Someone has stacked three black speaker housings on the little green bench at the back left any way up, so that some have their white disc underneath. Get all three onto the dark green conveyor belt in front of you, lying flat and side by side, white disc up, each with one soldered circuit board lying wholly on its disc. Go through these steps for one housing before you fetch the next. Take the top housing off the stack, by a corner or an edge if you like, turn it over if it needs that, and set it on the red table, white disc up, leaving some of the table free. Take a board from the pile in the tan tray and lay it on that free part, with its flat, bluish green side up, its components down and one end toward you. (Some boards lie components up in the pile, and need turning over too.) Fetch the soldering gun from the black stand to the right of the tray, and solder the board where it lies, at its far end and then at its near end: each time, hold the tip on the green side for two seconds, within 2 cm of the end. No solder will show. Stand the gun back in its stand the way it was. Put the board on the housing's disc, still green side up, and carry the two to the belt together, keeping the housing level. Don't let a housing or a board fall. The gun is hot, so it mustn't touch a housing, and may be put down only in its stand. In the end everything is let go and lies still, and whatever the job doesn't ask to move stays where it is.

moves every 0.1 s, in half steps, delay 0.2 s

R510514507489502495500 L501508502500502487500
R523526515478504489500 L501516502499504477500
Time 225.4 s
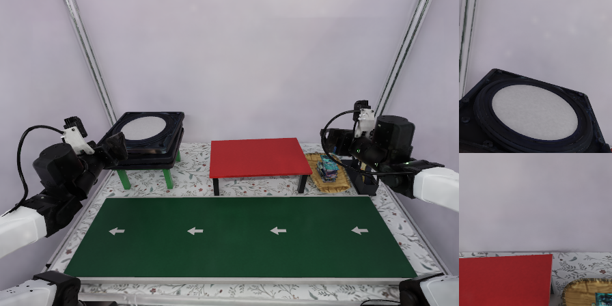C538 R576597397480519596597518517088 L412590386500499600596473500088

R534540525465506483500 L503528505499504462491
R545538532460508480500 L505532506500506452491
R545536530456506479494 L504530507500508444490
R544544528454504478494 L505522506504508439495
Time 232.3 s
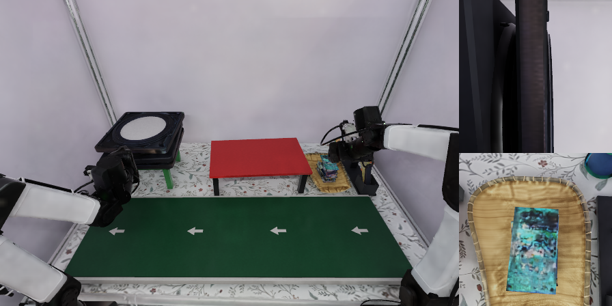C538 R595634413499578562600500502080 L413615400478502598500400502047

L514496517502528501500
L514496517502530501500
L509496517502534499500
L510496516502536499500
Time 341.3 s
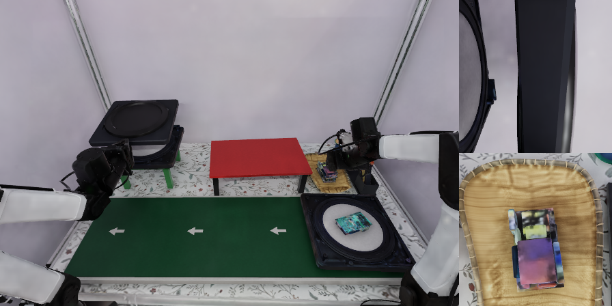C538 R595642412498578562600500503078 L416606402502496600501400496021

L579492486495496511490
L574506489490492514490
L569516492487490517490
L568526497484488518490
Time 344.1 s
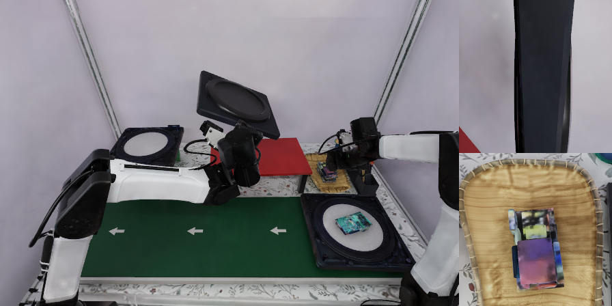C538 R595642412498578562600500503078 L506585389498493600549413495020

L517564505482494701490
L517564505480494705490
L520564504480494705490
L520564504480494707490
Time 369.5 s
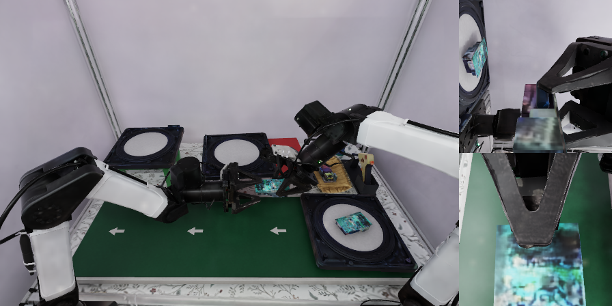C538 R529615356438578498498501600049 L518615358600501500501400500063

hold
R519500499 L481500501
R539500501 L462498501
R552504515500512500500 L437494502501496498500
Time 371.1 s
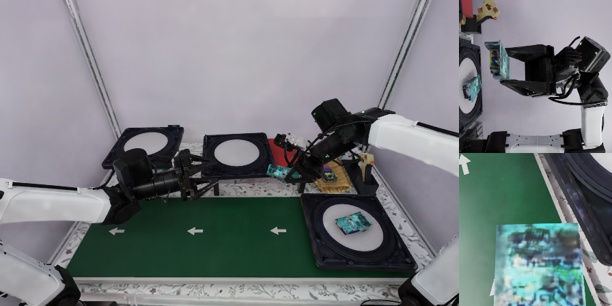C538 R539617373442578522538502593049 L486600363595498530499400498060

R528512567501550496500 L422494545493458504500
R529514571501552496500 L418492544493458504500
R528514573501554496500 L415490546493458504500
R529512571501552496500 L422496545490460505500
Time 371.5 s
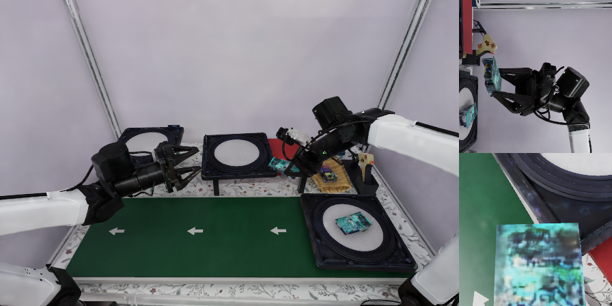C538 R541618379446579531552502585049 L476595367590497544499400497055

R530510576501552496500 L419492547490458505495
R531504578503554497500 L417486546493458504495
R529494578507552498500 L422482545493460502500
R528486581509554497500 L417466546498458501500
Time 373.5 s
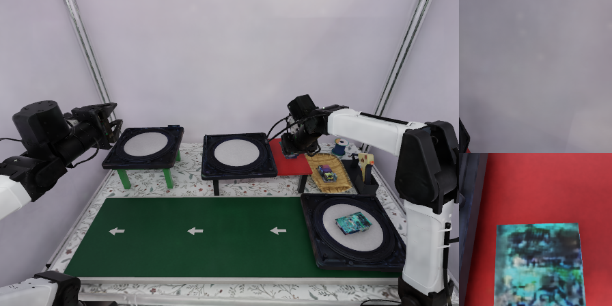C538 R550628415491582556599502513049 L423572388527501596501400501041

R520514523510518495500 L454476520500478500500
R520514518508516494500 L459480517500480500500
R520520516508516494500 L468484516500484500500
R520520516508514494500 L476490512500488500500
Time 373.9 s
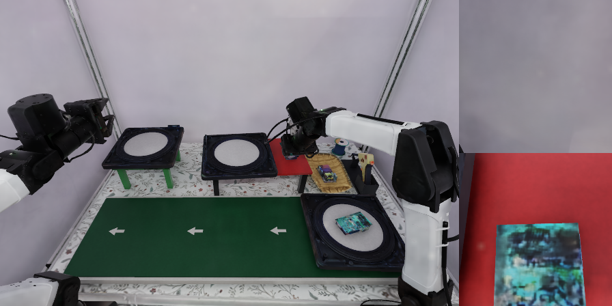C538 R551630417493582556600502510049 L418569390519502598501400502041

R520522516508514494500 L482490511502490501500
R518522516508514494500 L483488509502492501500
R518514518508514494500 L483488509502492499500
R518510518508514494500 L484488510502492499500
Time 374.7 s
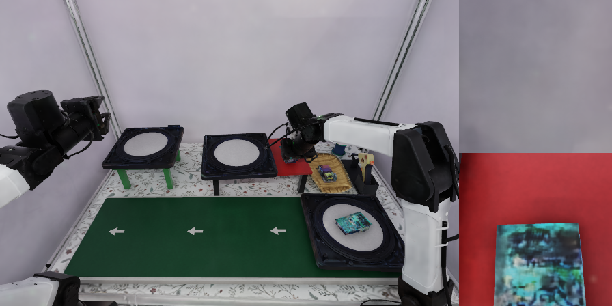C538 R551634417493582557600502509049 L415568392514503599501400502041

R517504511506512495500 L501494498
R514502508504510495500 L502494499
R510500507503506497500 L502496499
R505498504 L502496499
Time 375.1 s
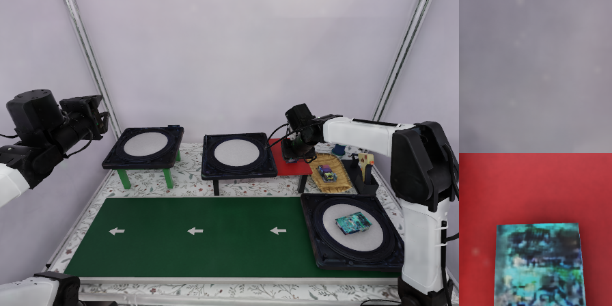C538 R553635418497581559600500505049 L414568392513502599501400502041

R501496502 L502496499
R500496500
hold
hold
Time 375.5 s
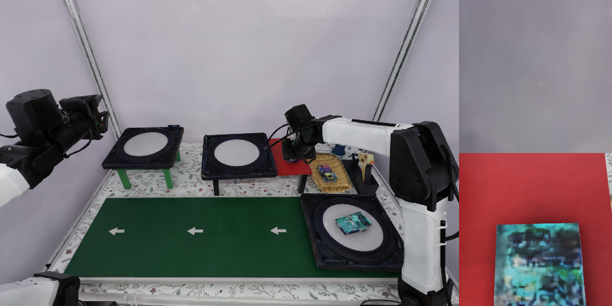C538 R554635419499580559600499503049 L414568392513502599501400501041

hold
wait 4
R500498500499500502530
R500498500499500502530
R500498500499500502521
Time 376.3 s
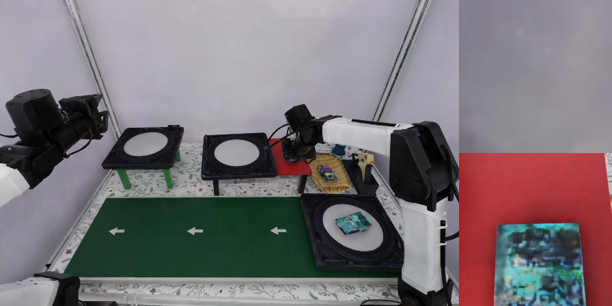C538 R554635419499580559600499503053 L414567392513501599501400501041

hold
R496498499
R497498497
R496478493
R496460486
R497440480
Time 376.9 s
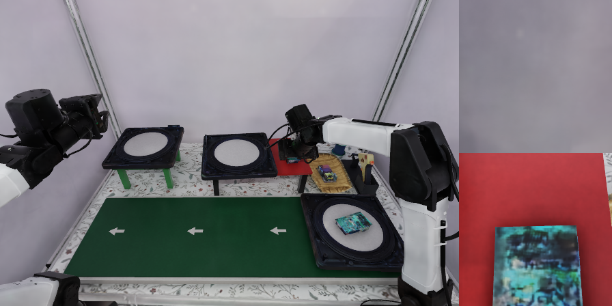C538 R554635419499580559600499503078 L414567392513501599501400501041

R495418475
R504402474
R514396469
R541422468504500501500
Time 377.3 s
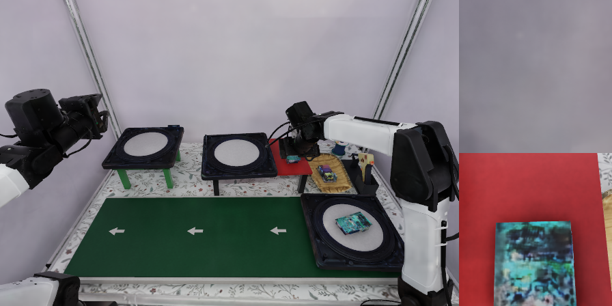C538 R554632418500581558600499502078 L414567392513501599501400501041

R568452468504502499500
R571478473
R582498477501500496500
R577500486505496497500
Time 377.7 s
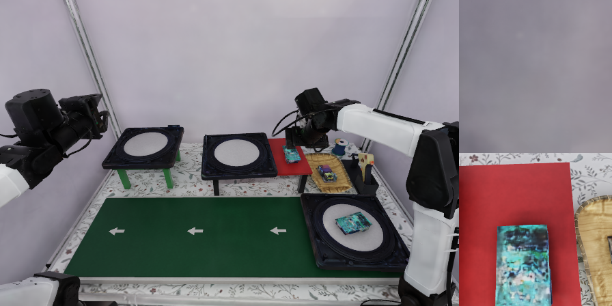C538 R560621414499580560600501500078 L414567392513501599501400501041

R566500488507494498500
R572492490509494498495
R571486494513494500495
R562488494513494500500
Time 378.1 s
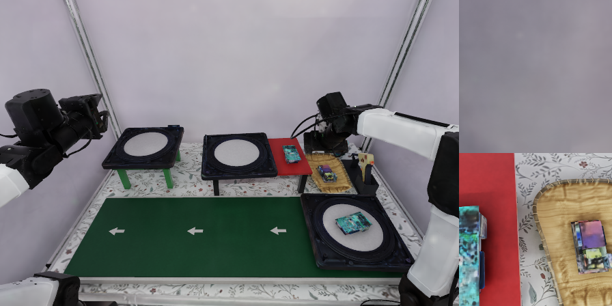C538 R574624411502581559600500497077 L414567392513501599501400501041

R567490491511494497500
R569490493511492497500
R562492494511492497500
R569494493511492497500
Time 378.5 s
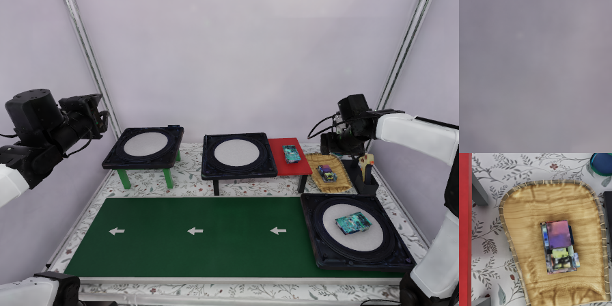C538 R586624409503579561600500494073 L414567392513501599501400501041

R569494493511492497500
R562494496511492499500
R566492495511492497495
R567492493511490497495
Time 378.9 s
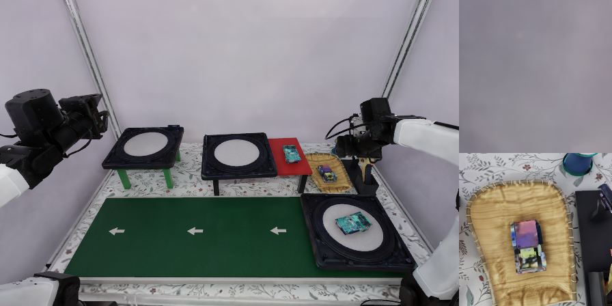C538 R600625407505578563600500492073 L414567392513501599501400501041

R561494493509490497500
R564496494509490497500
R566498497511490497500
R549498498509490497500
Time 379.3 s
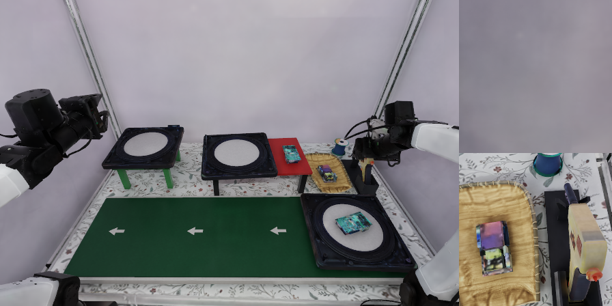C538 R612625406506576565600501490069 L414567392513501599501400501041

R541512508509490497500
R527522521509488497500
R514536531507488498500
R506550535502490499500
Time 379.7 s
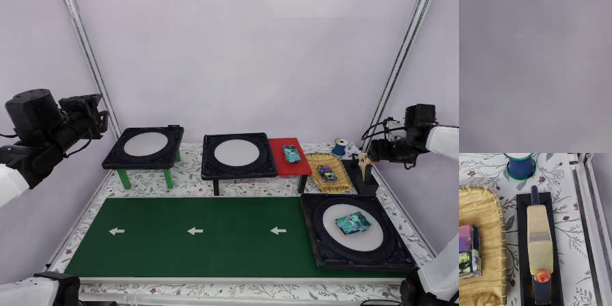C538 R623626405507574567599501489069 L414567392513501599501400501041

R502556536501492498500
R495552536501492498500
R495546538502492499500
R495544538502492499500
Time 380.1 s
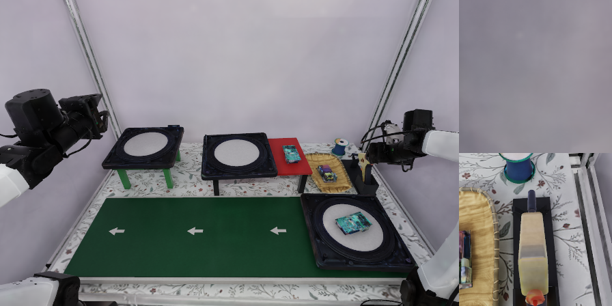C538 R625632409506574568600501490069 L414567392513501599501400501041

R494542540502492499500
R494538542502492499500
R492522535505492497500
R491514537507492498500
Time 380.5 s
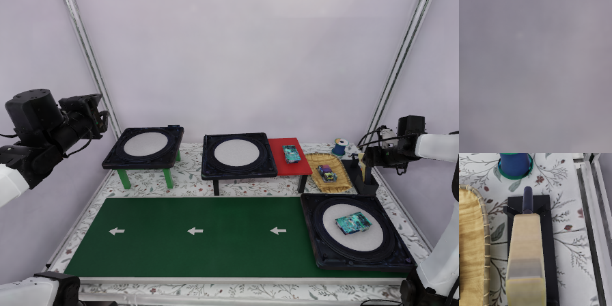C538 R626639412506574566600501490069 L414567392513501599501400501041

R490504539509492497500
R488506540507492496500
R487504536507492498500
R487500536507494498500
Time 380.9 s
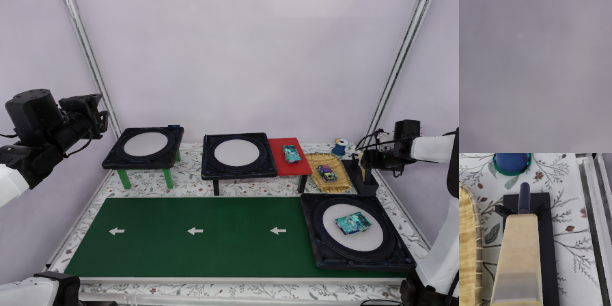C538 R627644415506575566600501490069 L414567392513501599501400501041

R490496534507494498500
R489498536507494496500
R489502536507494498500
R490504533505494497500
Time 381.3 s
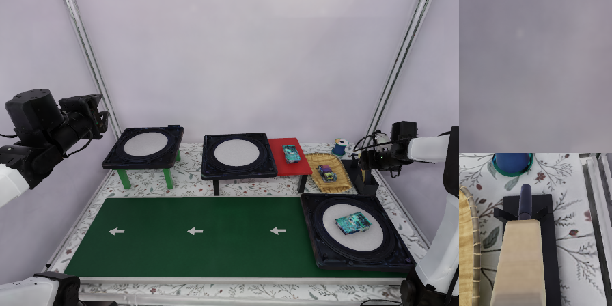C538 R627646417505575566600501491069 L414567392513501599501400501041

R491500529505494497500
R490494526505494497500
R489490524507494498500
R489490522505494497500
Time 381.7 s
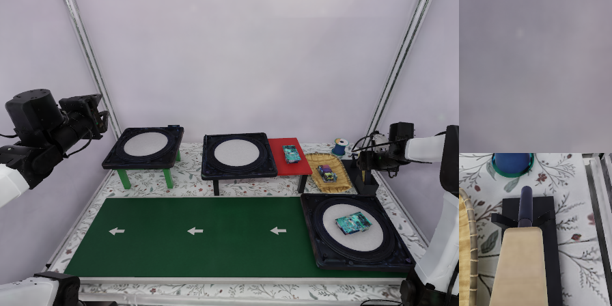C538 R627648418505575566600501491069 L414567392513501599501400501041

R489490522505494497500
R490492520505494497500
R489494517505496497500
R493498510
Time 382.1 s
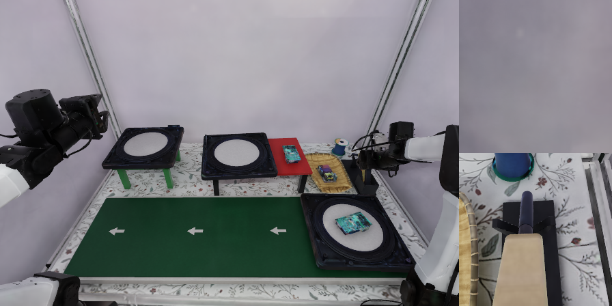C538 R627647420505574567600501492069 L414567392513501599501400501041

R496498505
hold
hold
hold
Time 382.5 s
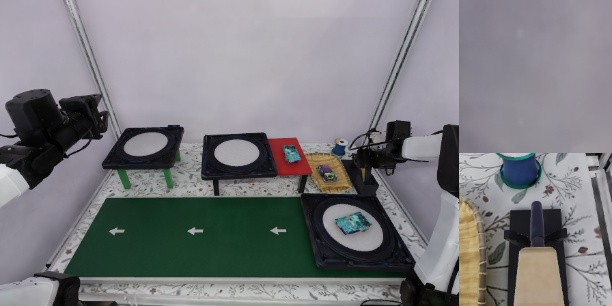C538 R625646421504573568600500493069 L414567392513501599501400501041

R502500499500500500460
R502500499500500500460
R502500499500500500460
R502500499500500500470
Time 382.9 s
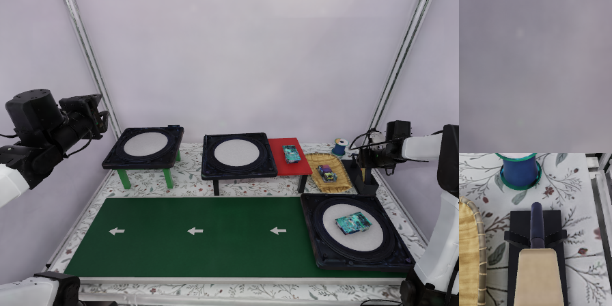C538 R625646421504573569600500494042 L414567392513501599501400501041

R502500499500500500477
R502500499500500500480
R502500499500500500480
R502500499500500500480
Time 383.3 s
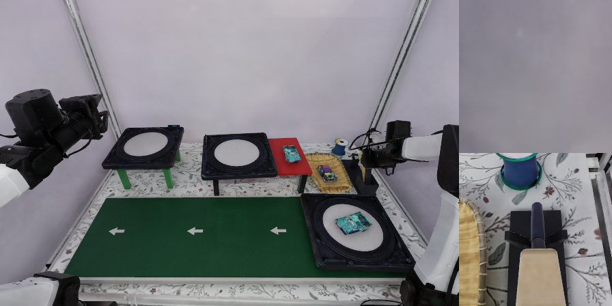C538 R625646421504573569600500494021 L414567392513501599501400501041

R501478498
R500458500
R500430500
R500406500
R499388498
R498376493
R497370491
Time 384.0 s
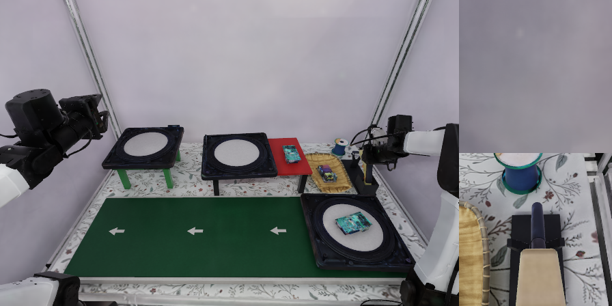C538 R625642422504574567600500494021 L414567392513501599501400501041

R497366489
R486372483
R475380478500500500490
R449398468498500501490
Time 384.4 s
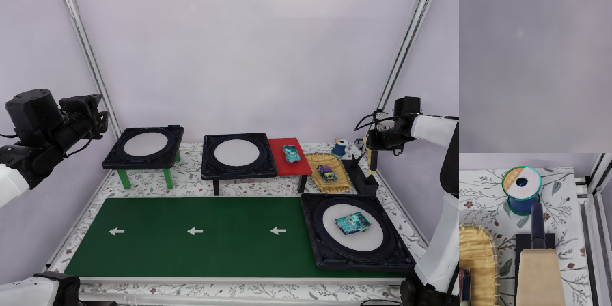C538 R626627424504573568600500494021 L414567392513501599501400501041

R425412463498498501490
R431436465
R427446464499500504490
R431450465499504502490
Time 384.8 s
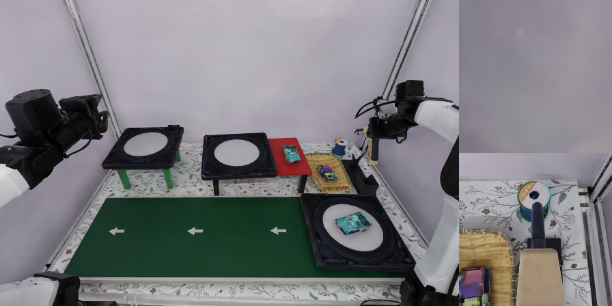C538 R619616422502574567600500497021 L414567392513501599501400501041

R448452472501508502490
R434448470504506501490
R428446468503506503490
R444448471504508501490
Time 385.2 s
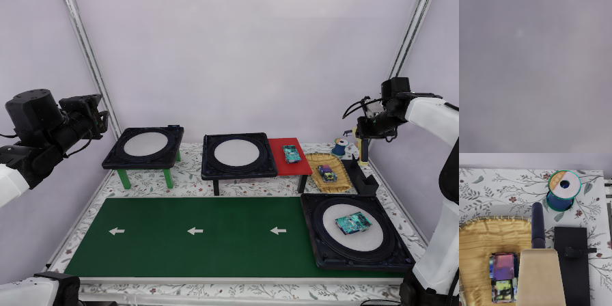C538 R609615419499577564600501500021 L414567392513501599501400501041

R436448468504506501490
R434448468504506501490
R450448472506508502490
R440446472506508502490
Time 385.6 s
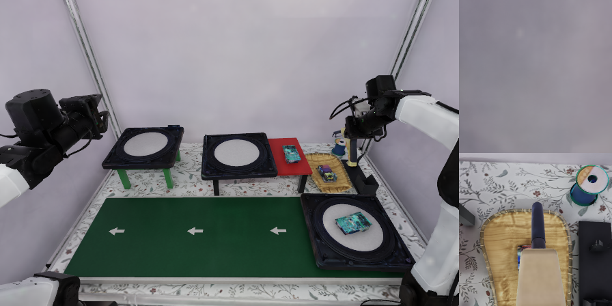C538 R597614417498579562600501502021 L414567392513501599501400501041

R436444468506508502490
R452448473506510502490
R444450471506508502490
R443452468506510502490
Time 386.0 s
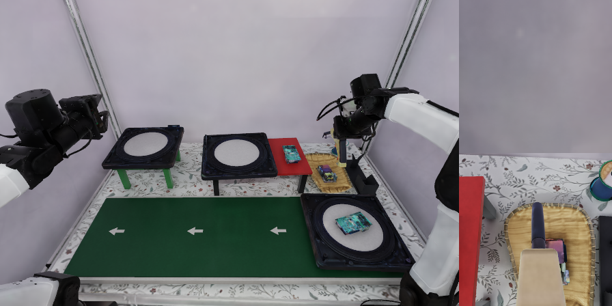C538 R586612414496580560600501504021 L414567392513501599501400501041

R437454467506510502490
R427458466506508502490
R433464467503508503490
R444468471504510501490
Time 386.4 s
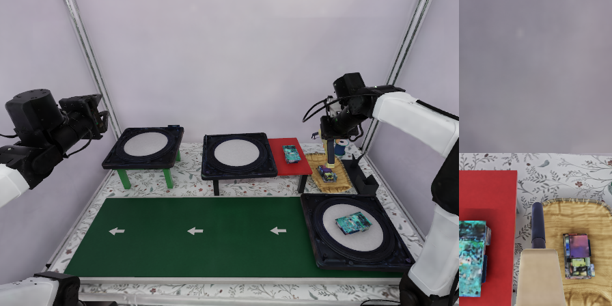C538 R575611411495580559600502506021 L414567392513501599501400501041

R466470480504512501490
R474480482504512499490
R479486485502512499490
R479490485502512499490
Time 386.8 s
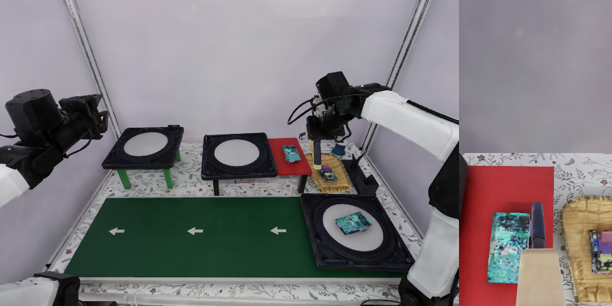C538 R564608408493580560600503508021 L414567392513501599501400501041

R481490488502510499490
R486492492502510499490
R491492495501512498490
R491492495501512498490
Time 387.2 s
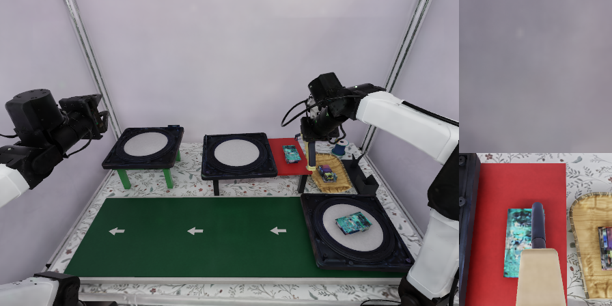C538 R559608406493580560600503507021 L414567392513501599501400501041

R490492493501510498490
R490492491502508499490
R490492491502508499490
R497492495502510499490
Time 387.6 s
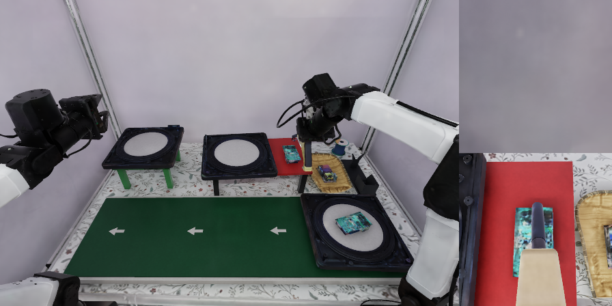C538 R556609406493580559600503506021 L414567392513501599501400501041

R501492496503510497490
R507492498503510497490
R509490498503510497490
R507488498503508497490
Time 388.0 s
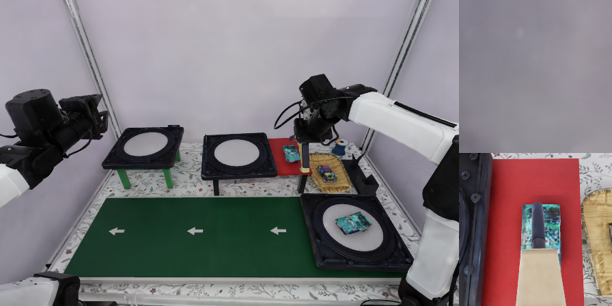C538 R555609405493580559600504506021 L414567392513501599501400501041

R507490498502508499490
R505490497502506499490
R505494497
R505494497
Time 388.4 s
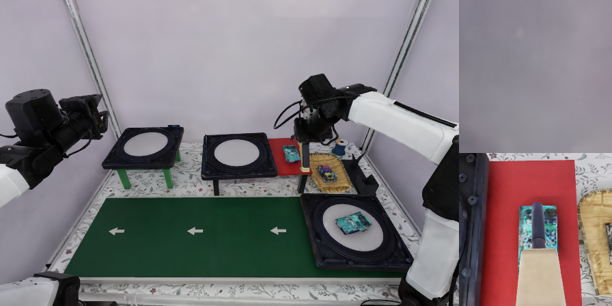C538 R555608405495580560600503504021 L414567392513501599501400501041

R502494499
R501494498
R500494500
R500496500
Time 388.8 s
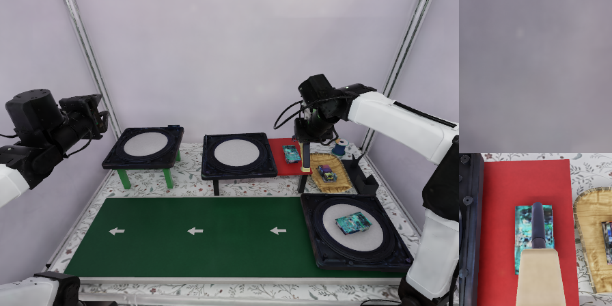C538 R556608405497580560600502503021 L414567392513501599501400501041

R500496500
R498496499
R500496500
R500496500
R500496500
hold
R498496499
R498506501498500499490
R497518503496500499490
R496526505495500496490
R496534505491500495490
R496536505491500495490
R494540507491500495490
R496542505491500495490
R494542505491500495490
R494542505489500495490
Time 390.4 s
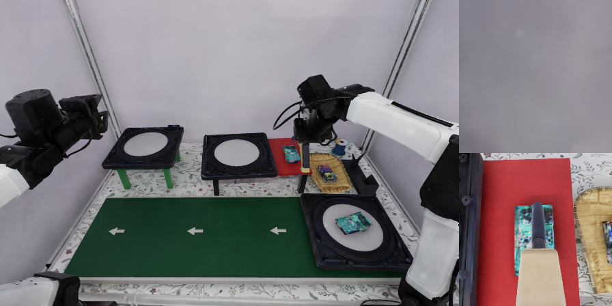C538 R555609405497581559600502502021 L414567392513501599501400501041

R494546505489500495490
R496546505489500495490
R497538503491500495490
R497532503493500496490
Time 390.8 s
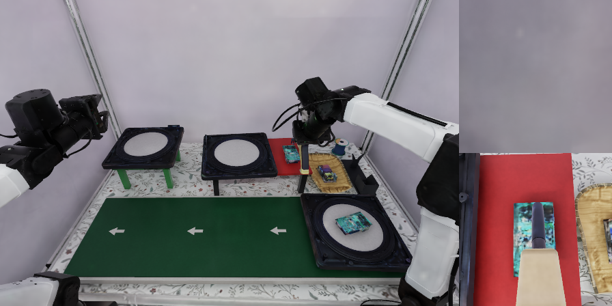C538 R555612406498582558600501502021 L414567392513501599501400501041

R498530501493500496490
R498528501493500496490
R498528501493500496490
R498528501493500496490
R498526501495500496490
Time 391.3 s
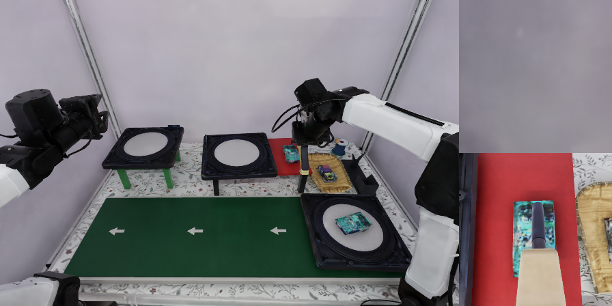C538 R555613406498582557600501502021 L414567392513501599501400501041

R498516499
R501506498
R502506499
R502504499
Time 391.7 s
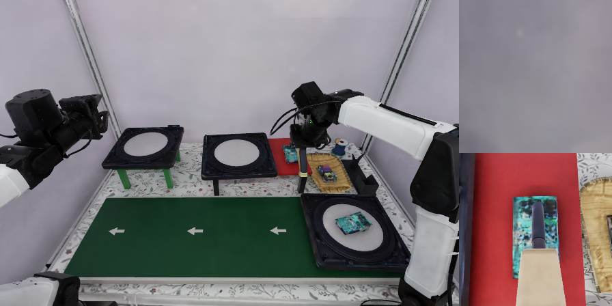C538 R554615406499583555600499503021 L414567392513501599501400501041

R502504499
R502504499
R502504499
R502506499
R502504499
R502504499
R502504499
R502504499
R501504498
R501504498
R502504499
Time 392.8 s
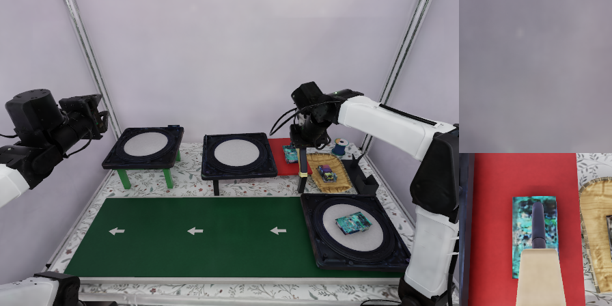C538 R554615406499583555600499503021 L414567392513501599501400501041

R501504498
R501504496
R501504496
R501504496
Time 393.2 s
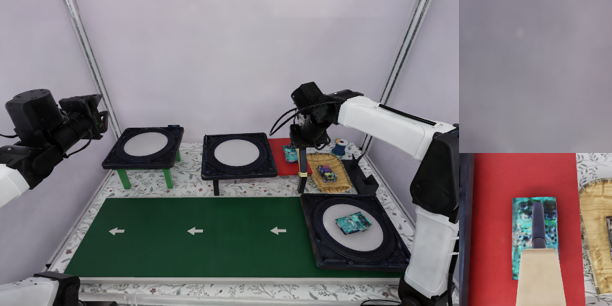C538 R554616407499583556600499502021 L414567392513501599501400501041

R502502494
R502502494
R502502494
R502502494
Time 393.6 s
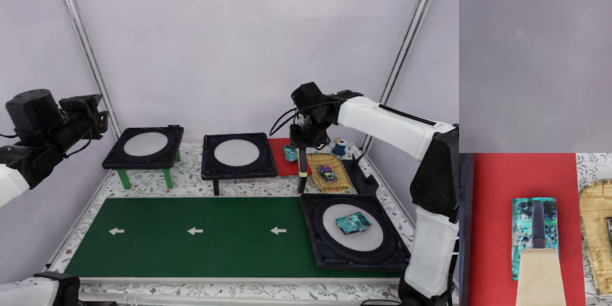C538 R554616407499583556600499502021 L414567392513501599501400501041

R502502494
R502502494
R502502494
R501502496
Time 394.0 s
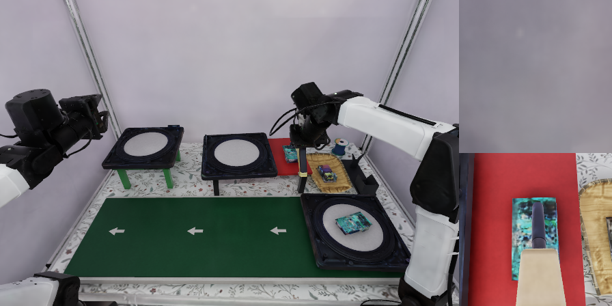C538 R554616407499583556600499502021 L414567392513501599501400501041

R501502496
R501502496
R501502496
R501502496
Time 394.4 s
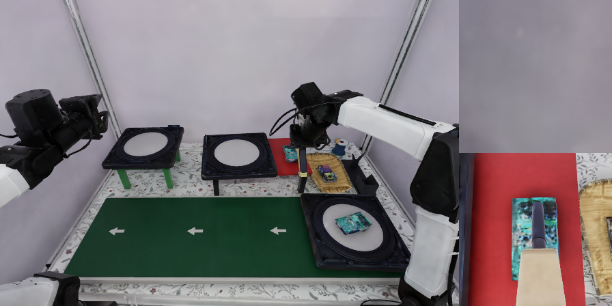C538 R554616407499583556600499502021 L414567392513501599501400501041

R502486501504500501490
R503472505510500503490
R503456511515500505490
R504442516522500504490
R501444517522500504490
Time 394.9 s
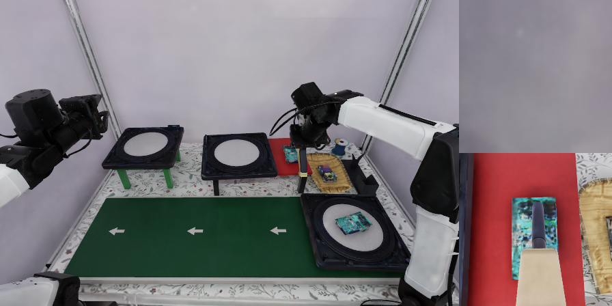C538 R555616407500583556600499502021 L414567392513501599501400501041

R499444518522498504490
R498444522523498507490
R497446524523500507490
R495446524523498507490
